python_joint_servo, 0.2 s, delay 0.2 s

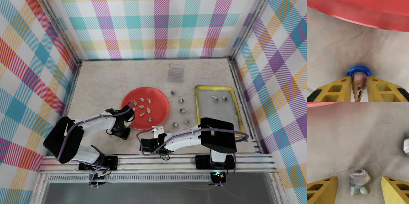R joints 82 101 51 -33 24 74, 109 -13 16, 42 6 -90, 12 -99 -1, 50. L joints -37 81 36 -45 0 -12, 152 189 18, -1 1 -100, -42 -91 0, 17. Camera -168 -3 946, 50 2 -86, -1 -100 -2
right.servo_j([1.438, 1.767, 0.895, -0.573, 0.427, 1.292])
right.gripper.move(0.050)
left.servo_j([-0.652, 1.407, 0.622, -0.788, 0.001, -0.215])
left.gripper.move(0.017)

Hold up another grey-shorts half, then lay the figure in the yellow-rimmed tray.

right.servo_j([1.438, 1.769, 0.895, -0.573, 0.427, 1.292])
right.gripper.move(0.000)
left.gripper.move(0.000)
